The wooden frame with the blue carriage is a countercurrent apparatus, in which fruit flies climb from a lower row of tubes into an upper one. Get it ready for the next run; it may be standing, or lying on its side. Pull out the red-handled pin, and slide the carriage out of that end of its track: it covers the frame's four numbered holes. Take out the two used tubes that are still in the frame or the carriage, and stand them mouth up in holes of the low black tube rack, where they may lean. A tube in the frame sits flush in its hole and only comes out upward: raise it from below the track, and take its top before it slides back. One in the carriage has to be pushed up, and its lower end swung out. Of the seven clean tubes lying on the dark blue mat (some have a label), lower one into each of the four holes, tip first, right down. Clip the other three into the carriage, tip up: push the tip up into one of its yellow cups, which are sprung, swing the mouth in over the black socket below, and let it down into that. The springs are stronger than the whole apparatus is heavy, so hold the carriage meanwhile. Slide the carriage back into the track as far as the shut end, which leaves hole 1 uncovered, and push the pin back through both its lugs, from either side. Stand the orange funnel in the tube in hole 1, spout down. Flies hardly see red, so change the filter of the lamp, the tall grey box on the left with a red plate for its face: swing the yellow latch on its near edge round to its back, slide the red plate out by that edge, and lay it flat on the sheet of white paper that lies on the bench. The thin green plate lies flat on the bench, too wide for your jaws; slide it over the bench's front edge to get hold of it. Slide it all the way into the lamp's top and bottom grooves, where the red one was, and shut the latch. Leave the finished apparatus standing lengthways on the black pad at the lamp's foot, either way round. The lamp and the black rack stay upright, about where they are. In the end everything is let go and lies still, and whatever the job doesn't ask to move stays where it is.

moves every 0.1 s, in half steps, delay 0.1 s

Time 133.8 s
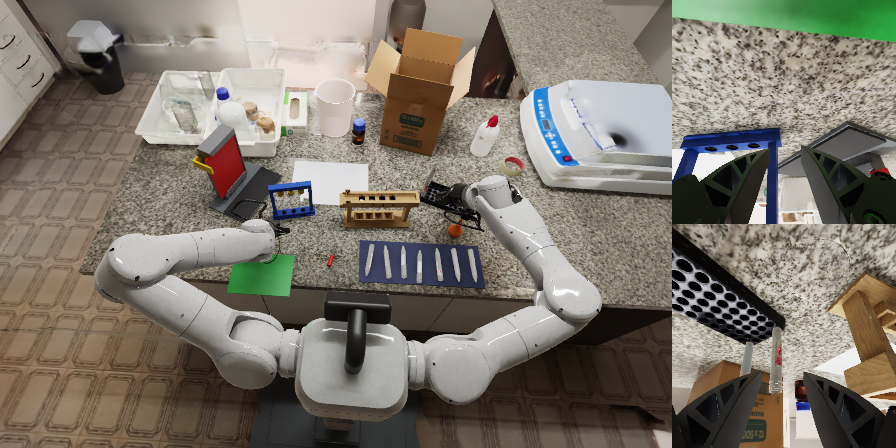C558 R592740430472575560409499459036e626685312 L449756409495575566400498495037e406658323

R517516435476498491500 L510482532526494501500
R513512445480498493500 L511488525520496501500
R513516447480504493500e501480484 L511488527522496503500
R517524439476508493500e499476486 L510482536530494502500e518516541
R512518457482506495500 L509492522518498501500e511516529
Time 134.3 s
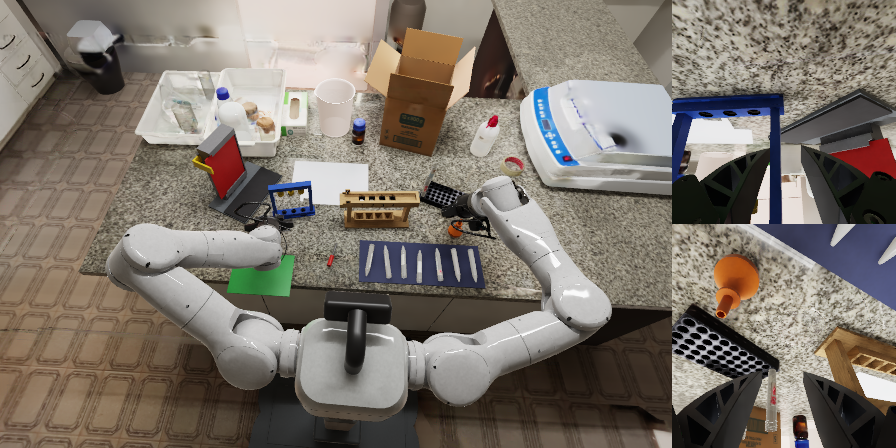C558 R596744414478587543408496461036e627682308 L450751417490557581401499489037e409659329

R512520463484512495500 L509494524518496501500
R516530453478520491500 L510478540532492500500
R519538447474524491500 L511494521518498501500
R521540449473526489500 L508506504
R520538453478524491500 L504498504
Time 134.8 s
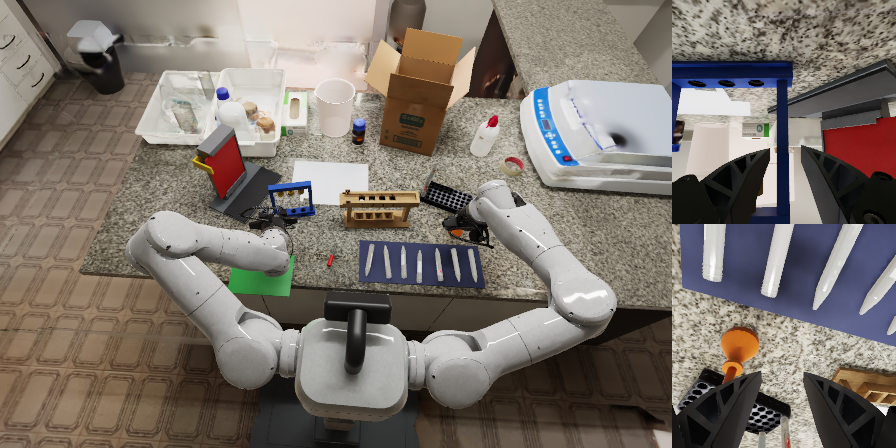C558 R600752403488595528402494479036e625673308 L452749422487542590401500485037e414662338

R516530459482518493500 L502496504
R512524467484516495500e469452518 L502496502
R507512484490508497500e467450518 L502496502
R511508485494506492500 L502496502
R509512486494510496500 L502496502
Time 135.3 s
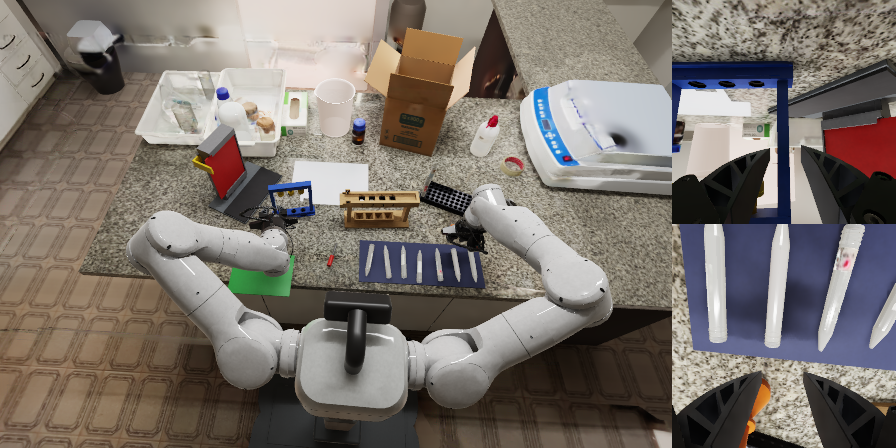C558 R603758395496599515400497494036e619664311 L452749422487542590401500485037e414662338

R505512484492508498500 L502496502
R507510488494506496500e467466518 Le492508498
R507510490494506496500e463462520 Le492508498
R509506490494504496500 L498504498
R506506492496504498500
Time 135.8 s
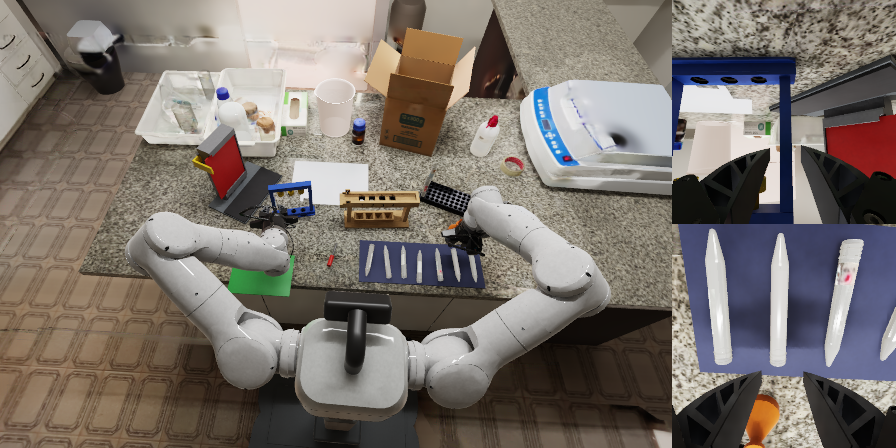C558 R604761391499600510400499500036e613658314 L452748423487542590401501486037e413663338

R503508490496506498500e475478515
R504506492496504498500e469476518
R506502494
hold
hold
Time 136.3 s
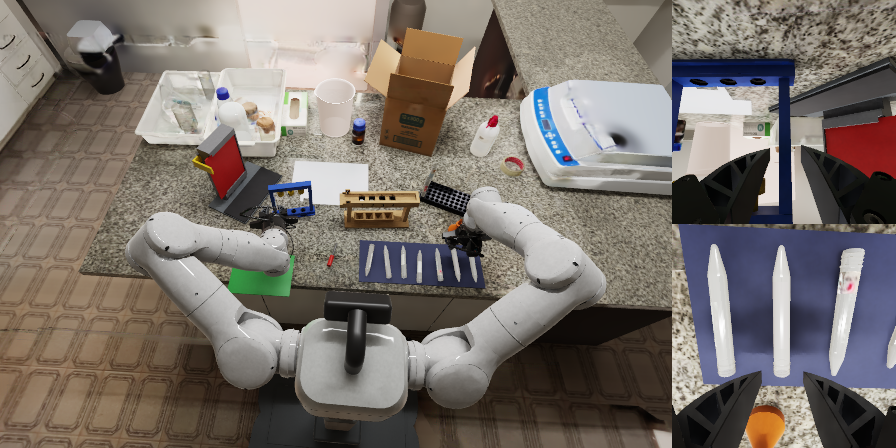C558 R605762390500600507400500503036e609655317 L452748423487542590401500485037e413663338

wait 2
R500520504
R500542506
R498546500
R498536500e485504525
R498524502e479496521
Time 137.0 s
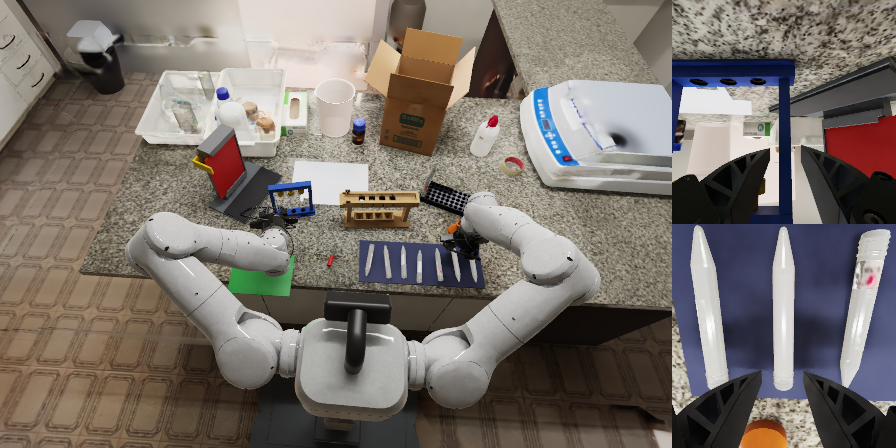C558 R605769391500600507400499503036e609658320 L452748423487542590401500485037e413663338

R502516498
R500508498
R500504498
R500502498500498500465
R500502498500498500465
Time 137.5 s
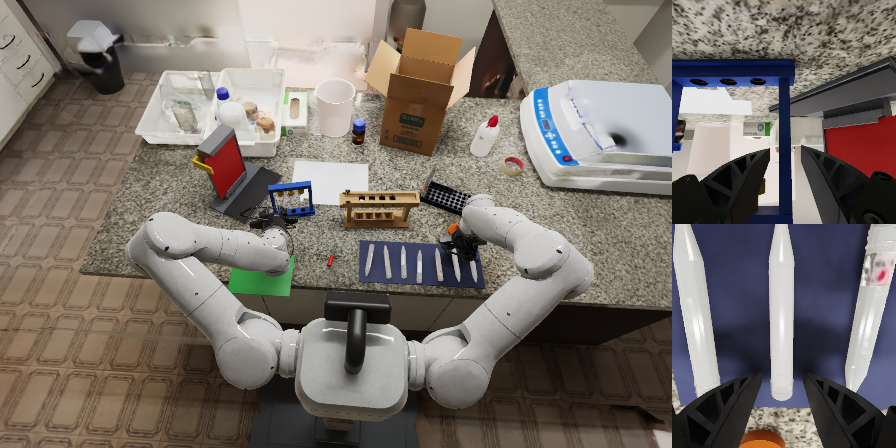C558 R605771391500600507400500503028e607658322 L452748423487542590401500485037e413663338

R500502498500500500480
R498502498500500500486
R498502498498500500486
R498502498498500500486
R498474496502500500490
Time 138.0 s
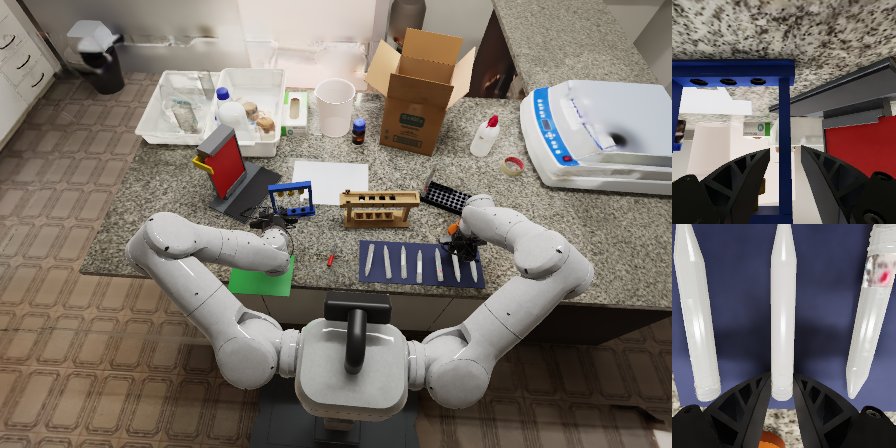C558 R605772391500600507400500503015e607657322 L452748423487542590401500485037e413663338

R494446492
R484432497510498501490
R474436499516494503490e492456452
R460440502524492507490e495460442
R452442504530490506490
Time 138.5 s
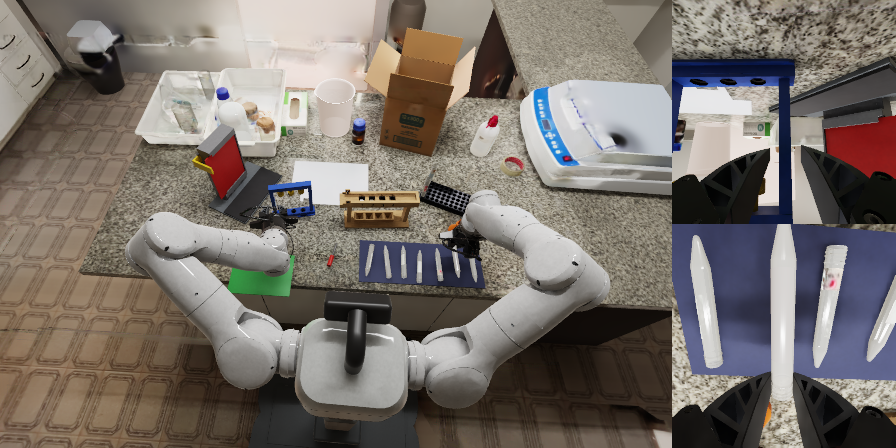C558 R600758390497599517400497500015e607650313 L452748423487542590401500485037e413663338

R444444503532490508490
R442444503534490508490
R442444503534488508490
R442446503532488508490
R442444505532490508490
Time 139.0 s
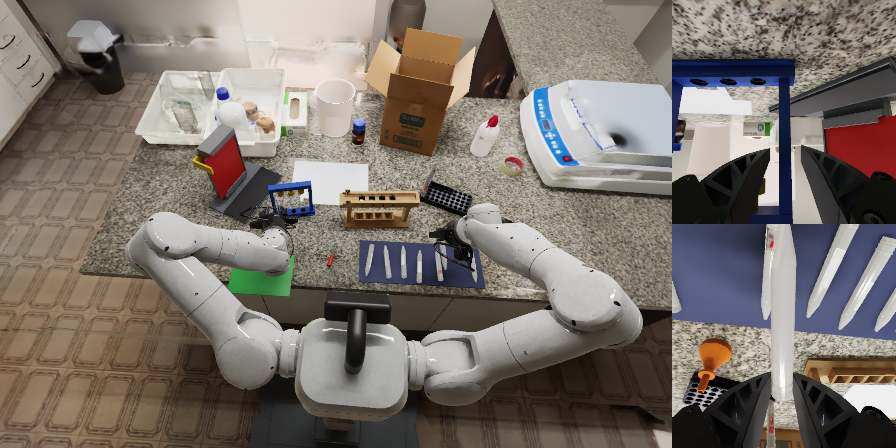C558 R586743392487588546401492488015e611647295 L452748423487542590401500485037e413663338

R442444505534490508490
R442446505534490508490
R440448507532490508490
R441450513532490508490
R439452519535490510490
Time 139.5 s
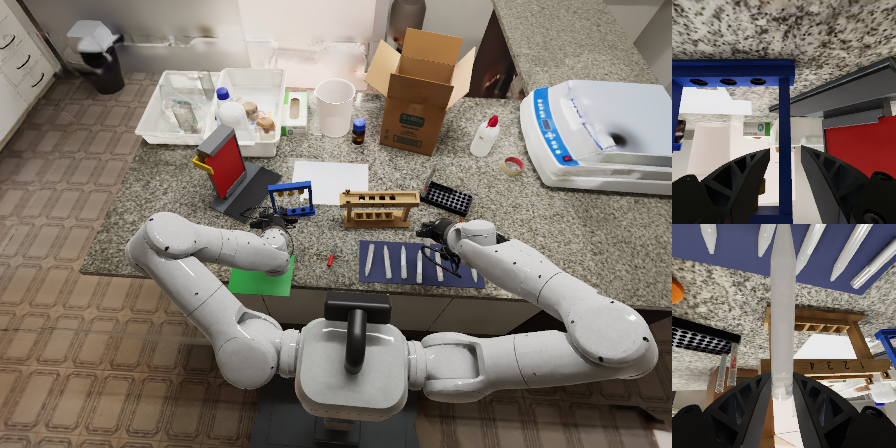C558 R570728395476568569403490476015e615650285 L452748423487542590401500485037e413663338

R439458523532490508490
R441466525528490509490
R459478518518492505490
R461482522518494505490
R452474534524494507490
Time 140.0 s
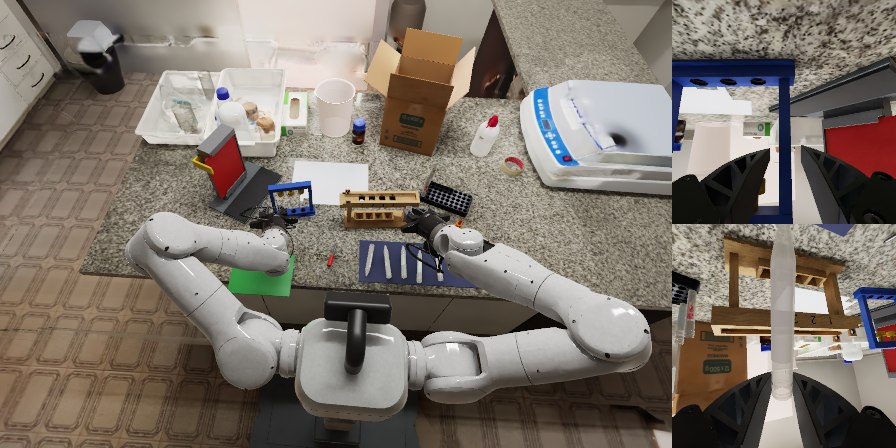C558 R557718401466546582406491466015e618654289 L452748423487542590401500485037e413663338

R457482526518494505490
R458484532520494505490
R452480540524494507490
R456488536520494505490
R454486538520494505490
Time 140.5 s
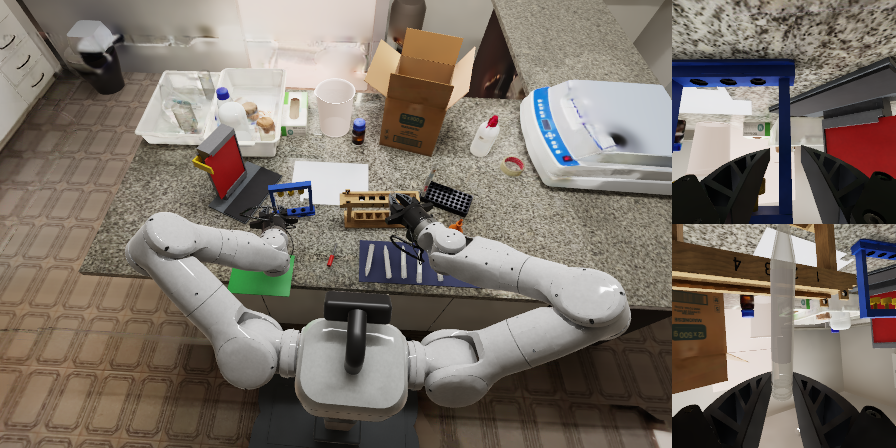C558 R544712410459525588409493459015e616656304 L452748423487542590401500485037e413663338

R450484545522494505490
R452486542520494505490
R458490538518494505490
R462490534518496503490
R467492530514498503490
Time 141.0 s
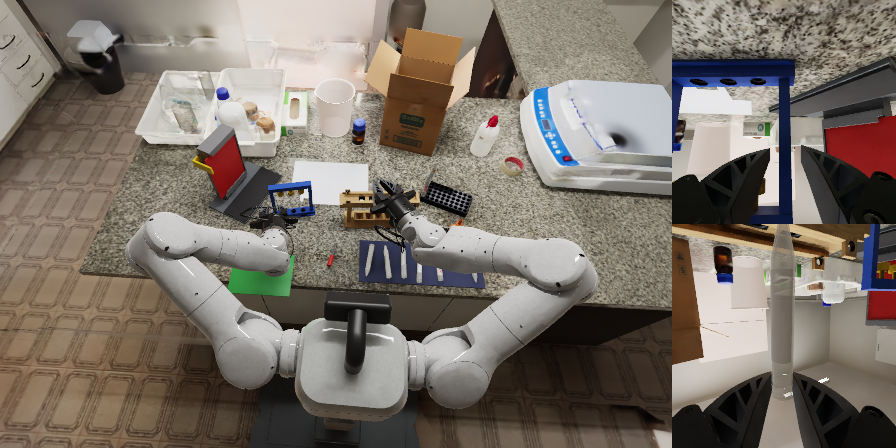C558 R533708420453505588412497453015e609657320 L452748423487542590401500485037e413663338

R473494523512496503490
R481494519510498501490
R489498513
R488502509504498500490e507522512
R492508508e513530513
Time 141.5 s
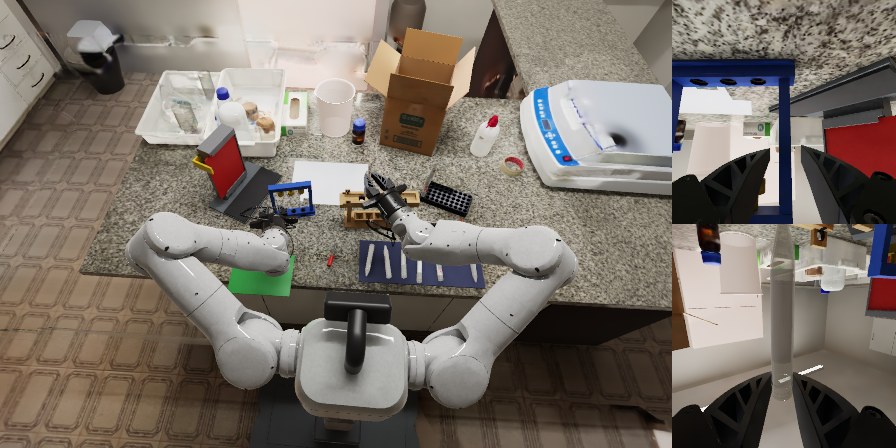C558 R527707424451497587413500451015e604660328 L452748423487542590401500485037e413663338

R499514510502502502490
R496510508504500502490
R492512508
R494510508e509526512
R496504504e510524505
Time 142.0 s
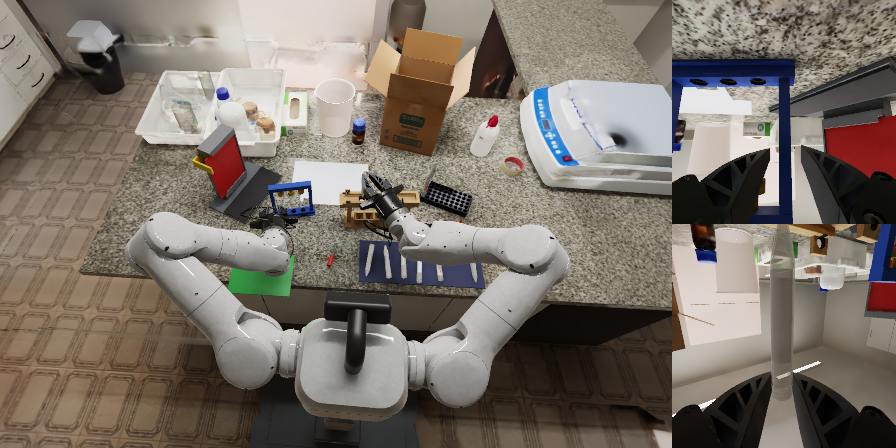C558 R526710426450494587413500450015e605664331 L452748423487542590401500485037e413663338

R504500504
hold
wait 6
R500510498502500502490
R500522496
R500538498
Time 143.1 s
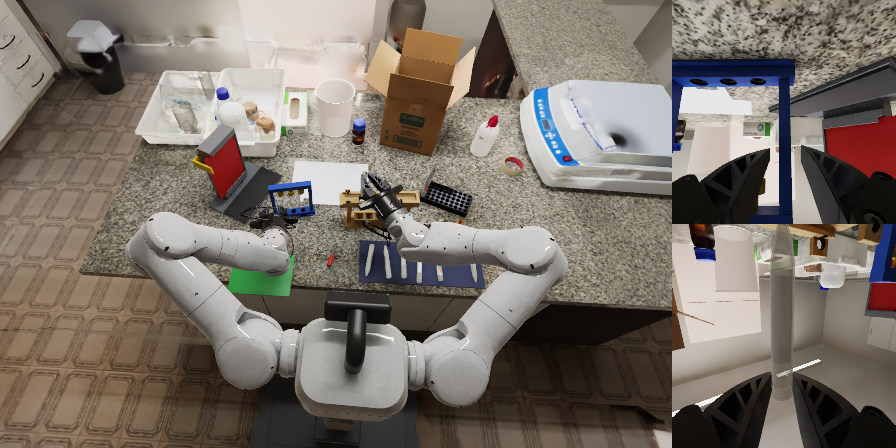C558 R526711426451492587413500451016e606668332 L452748423487542590401500485037e413663338

R500542500e509538514
R500552500e513550515
R504556502
R502554502
R500548500
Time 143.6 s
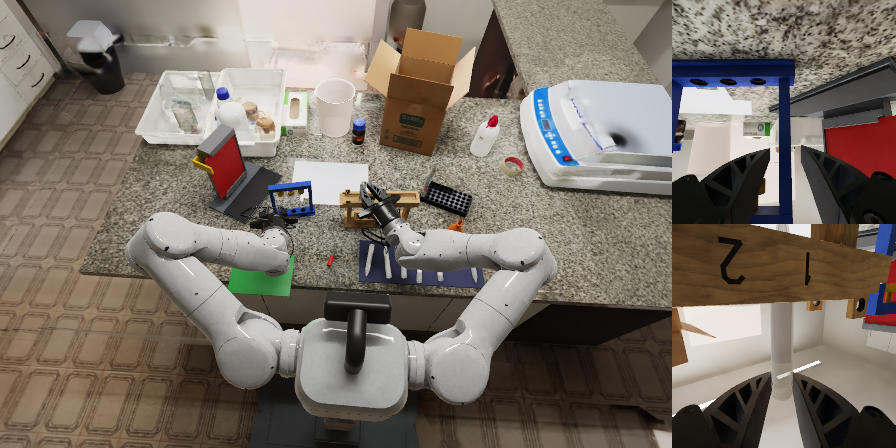C558 R526723426451492587413500451016e607677336 L452748423487542590401500485037e413663338

R500540498e512546503
R500524500e522544495
R504516502
R500514500
R500518500
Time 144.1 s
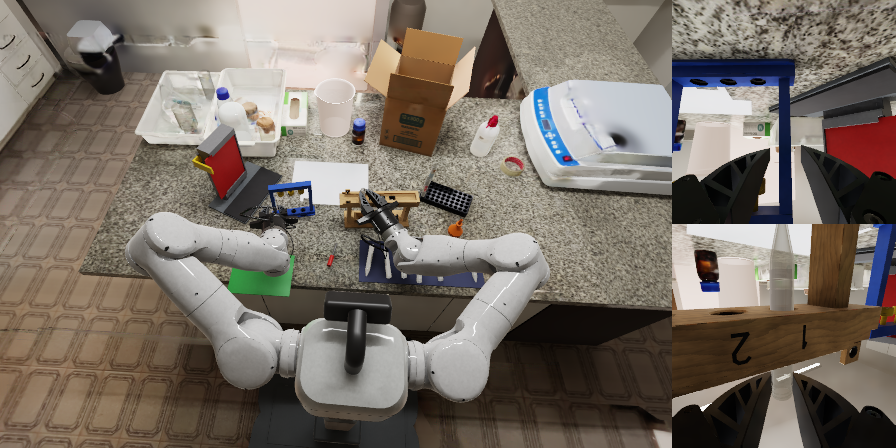C558 R526730426451493587413500451015e608685337 L452748423487542590401500485037e413663338

R498518500e510530497
R500516500e514534493
R504514500
R500514500
R500510500
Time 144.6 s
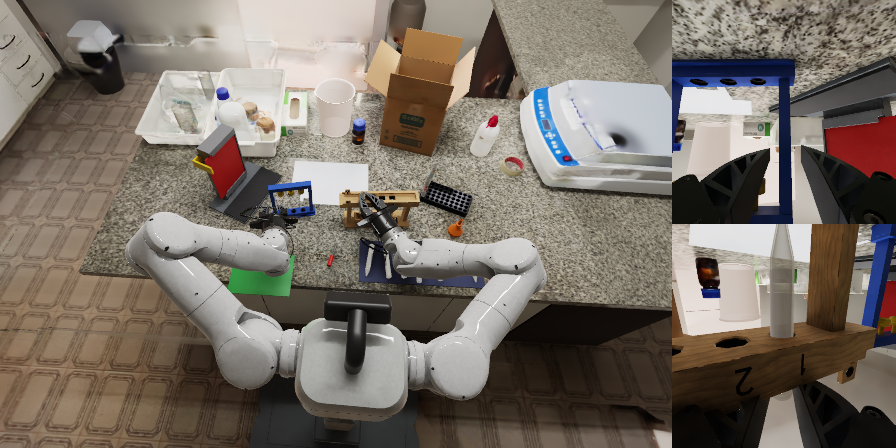C558 R526734426451493587413500451015e609690337 L452748423487542590401500485037e413663338

R500504500e506514496
Re508512496
hold
hold
hold
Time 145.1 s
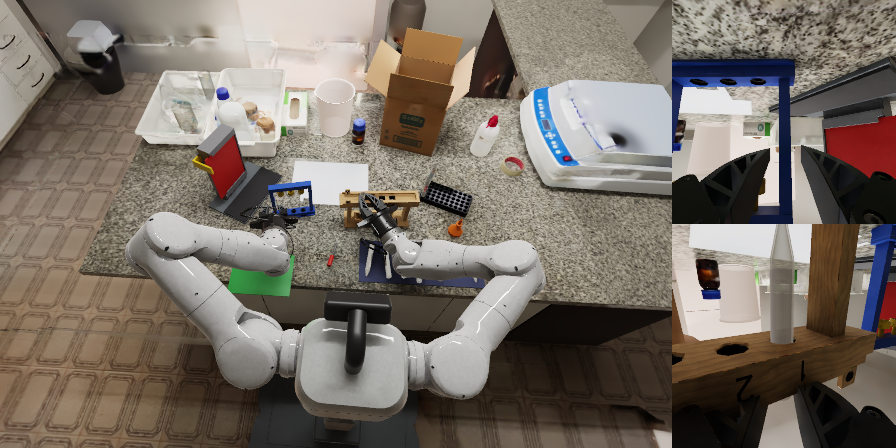C558 R526735426451493587413500451015e610692337 L452748423487542590401500485037e413663338

R500502498500500500518
R500502498500500500518
R500502500500500500514
hold
hold
hold
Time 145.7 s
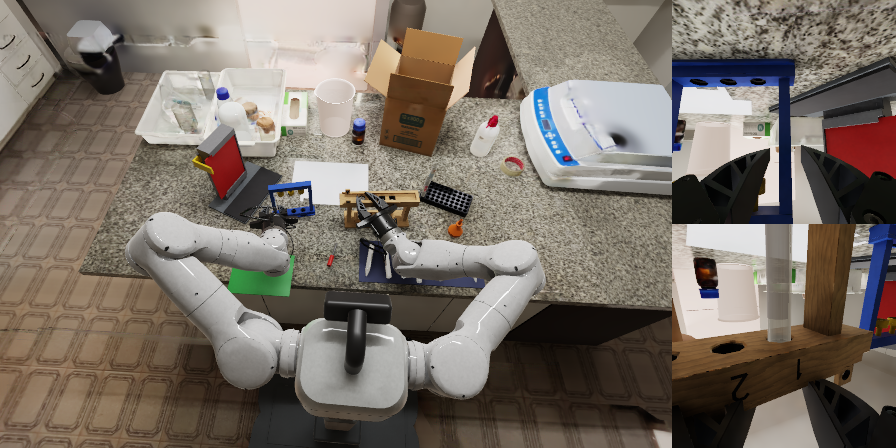C558 R525735426450492586413500450031e610692336 L452748423487542590401500485037e413663338

hold
R517500475
R532496450
R522496463
R526496469494502498500
R538496458490502497500e549498439
R554504459482506497500e556496421
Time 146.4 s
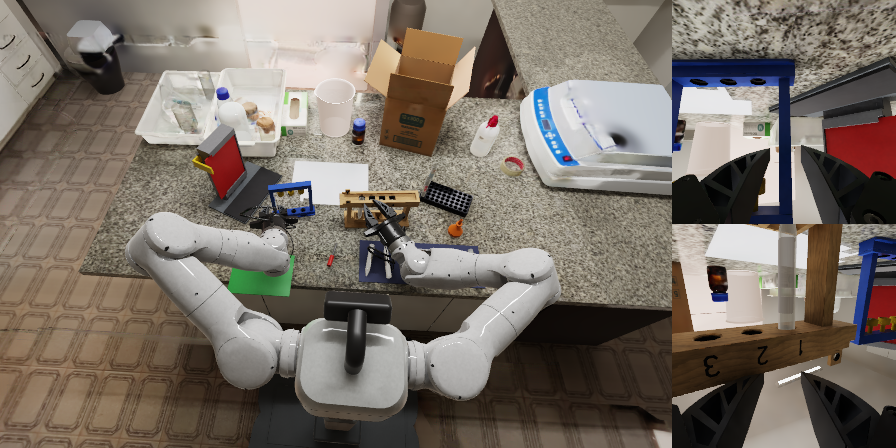C558 R532736417451496587413500451032e617690329 L452748423487542590401500485037e413663338

R565508469474508497500
R537500482484504497500
R539500488484506497500
R553514483472508493500
R545504488482508497500
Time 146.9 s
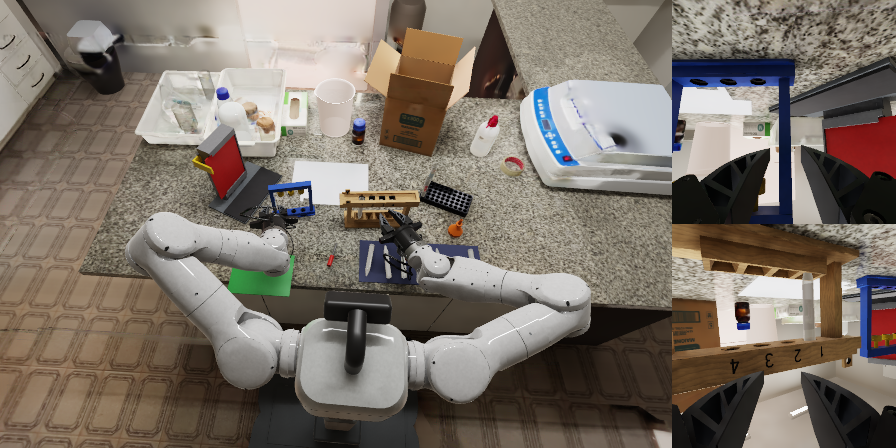C558 R546740410457518589410494458032e627689312 L452748423487542590401500485037e413663338

R543500488482506497500
R555514483472506493500
R544500492482508497500
R542502490482508497500
R555512483472508493500
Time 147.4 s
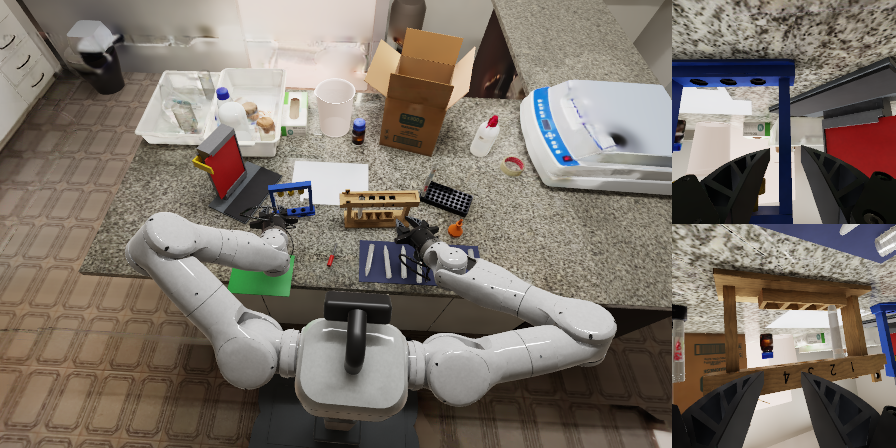C558 R558744407465539585407490466032e631690298 L452748423487542590401500485037e413663338

R544502490482506497500
R544500494484506497500
R557512487474508493500
R546500496484508495500
R546500496482508495500
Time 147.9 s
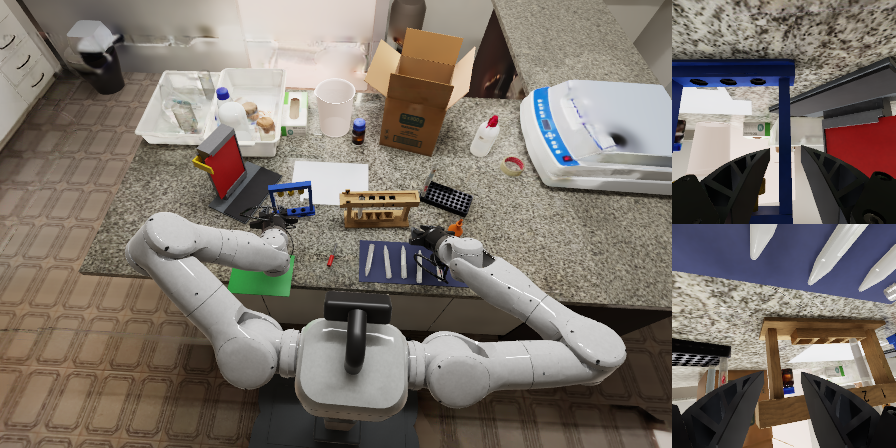C558 R571748403472560575404488475032e633693289 L452748423487542590401500485037e413663338

R559512485472508493500
R548500496484508495500
R548502496482508495500
R559512487472508491500
R548502498484508493500
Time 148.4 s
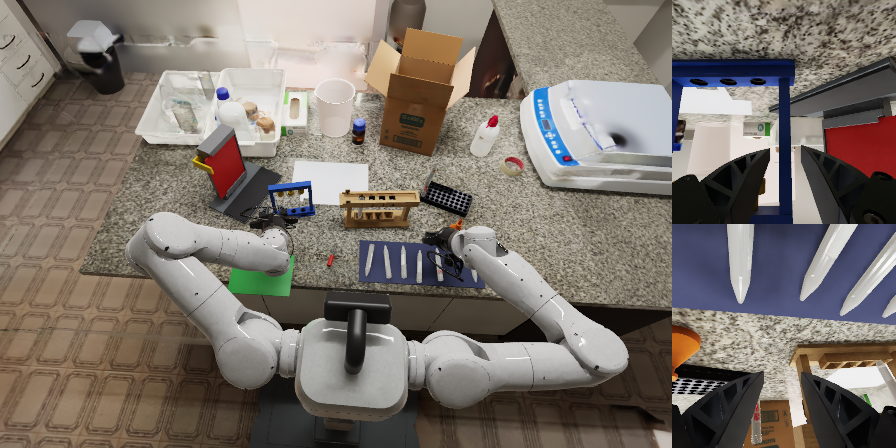C558 R584752398480577560402487484032e633693288 L452748423487542590401500485037e413663338

R546504496482506493500
R557514485472508493500
R548502498482508493500
R548504496482506493500
R559514487472508491500
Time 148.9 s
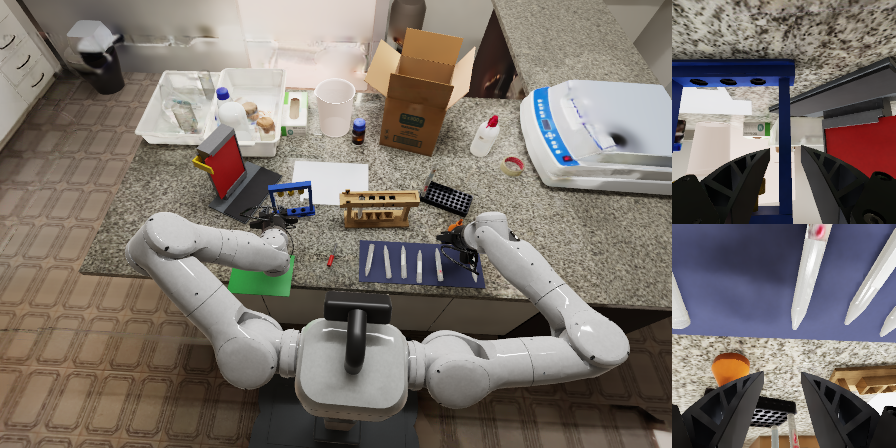C558 R597756395488589544401490493032e632688292 L452748423487542590401500485037e413663338

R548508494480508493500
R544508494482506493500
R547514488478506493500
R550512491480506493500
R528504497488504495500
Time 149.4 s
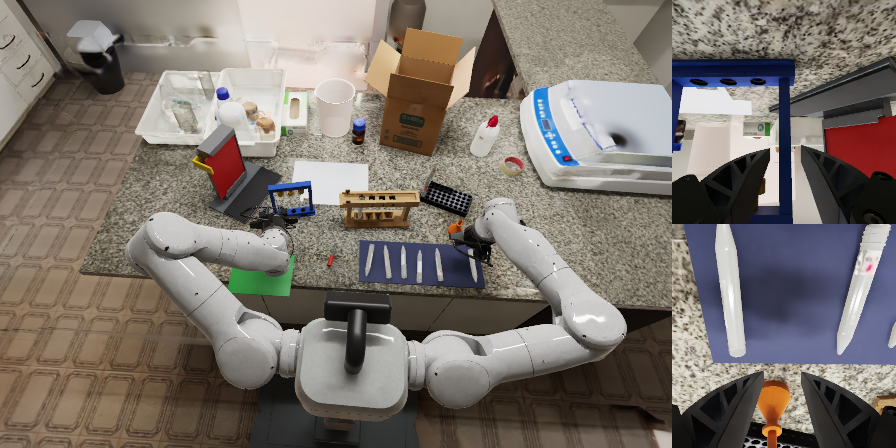C558 R609759392495597524400494501032e630681299 L452748423487542590401500485037e413663338

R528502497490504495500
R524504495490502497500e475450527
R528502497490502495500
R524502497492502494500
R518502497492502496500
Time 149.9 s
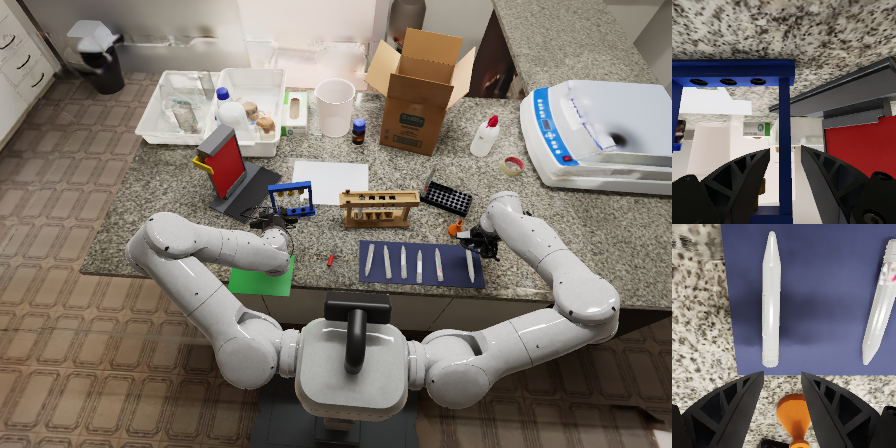C558 R615761390498599514400497504032e624670305 L452748423487542590401500485037e413663338

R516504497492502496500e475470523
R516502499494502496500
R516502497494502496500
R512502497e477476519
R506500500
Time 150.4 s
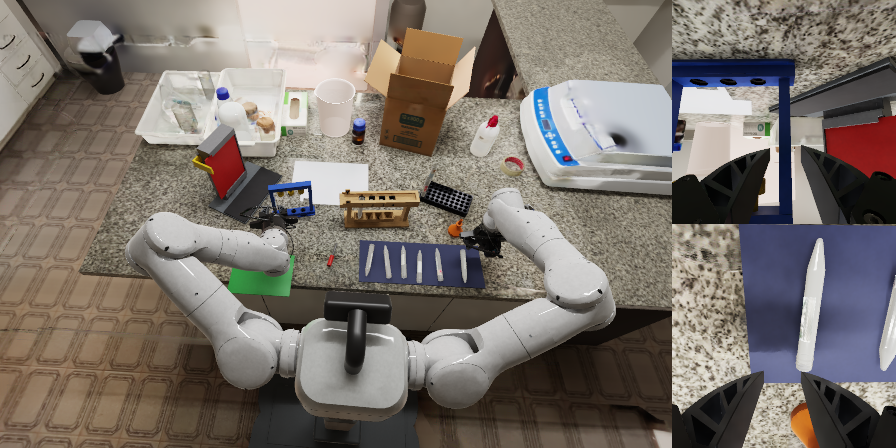C558 R619762389499600508400499507032e620665310 L452748423487542590401500485037e413663338

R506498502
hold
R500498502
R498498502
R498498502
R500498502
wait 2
